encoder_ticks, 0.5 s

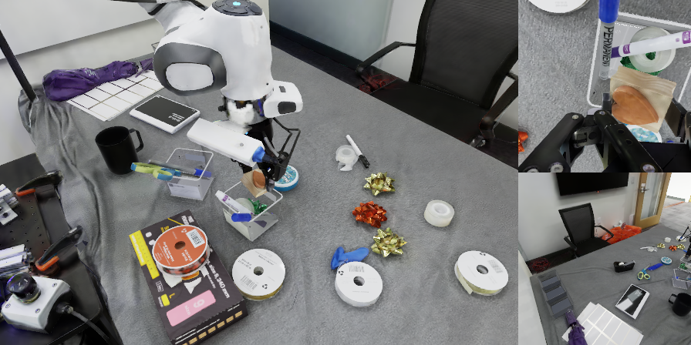R joints -8 29 -19 -116 16 145 -56, 546 -274 107, 4 -1 -100, -29 96 -2, 53. Camera 260 -722 613, 40 62 -67, 81 -58 -5
1957,2378,1832,729,2232,3701,1411,53

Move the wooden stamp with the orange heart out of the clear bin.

1980,2358,1807,733,2196,3661,1449,13
